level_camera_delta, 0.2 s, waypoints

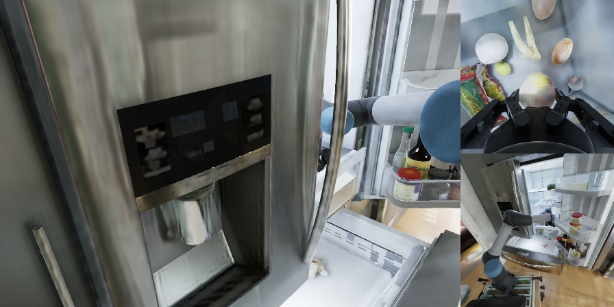R 236 527 897, 7 100 4, 89 -7 44, 74. Camera 617, -2 43 90, 100 5 0

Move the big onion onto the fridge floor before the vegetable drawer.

R468395484506526504460
